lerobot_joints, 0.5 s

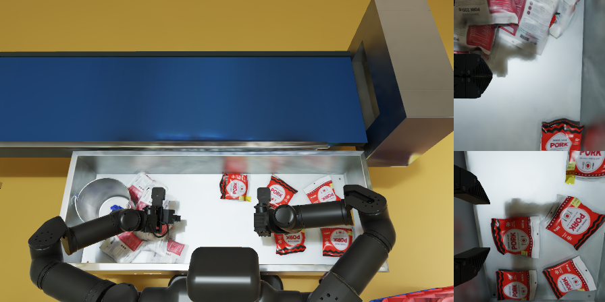R joints -85 -48 122 -128 -148 -2 -78, 272 -203 216, -1 -26 -96, -3 -96 26, 74. L joints 114 111 75 -114 120 22 39, 343 213 142, 17 -18 -97, -6 -98 17, 0. Camera 24 -20 1510, 43 1 -90, 0 -100 -1
{"right_j1.pos": -85.4, "right_j2.pos": -48.3, "right_j3.pos": 122.4, "right_j4.pos": -127.7, "right_j5.pos": -148.1, "right_j6.pos": -2.3, "right_j7.pos": -77.8, "right_grip.pos": 69, "left_j1.pos": 113.7, "left_j2.pos": 111.5, "left_j3.pos": 74.9, "left_j4.pos": -114.0, "left_j5.pos": 120.1, "left_j6.pos": 21.6, "left_j7.pos": 38.7, "left_grip.pos": 0}

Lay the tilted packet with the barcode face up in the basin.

{"done": true}
